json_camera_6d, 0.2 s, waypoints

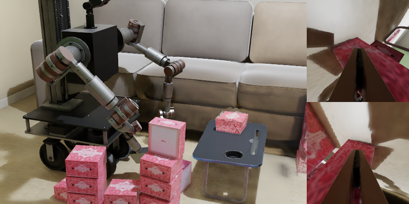R -2 377 2092, 52 73 43, -75 15 65, 0. L 106 326 2225, 22 88 -42, 60 -46 -65, 0. Camera 1142, 0 -94 -34
{"right": {"position": [-0.002, 0.377, 2.092], "rotation": [-0.412, 0.662, -0.626, -0.747, 0.148, 0.648], "gripper": 0.000}, "left": {"position": [0.106, 0.326, 2.225], "rotation": [0.766, 0.112, 0.634, 0.605, -0.461, -0.650], "gripper": 0.000}}

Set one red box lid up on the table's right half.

{"right": {"position": [-0.003, 0.343, 2.079], "rotation": [-0.414, 0.664, -0.623, -0.750, 0.139, 0.647], "gripper": 0.000}, "left": {"position": [0.103, 0.291, 2.213], "rotation": [0.774, 0.116, 0.623, 0.597, -0.462, -0.656], "gripper": 0.000}}
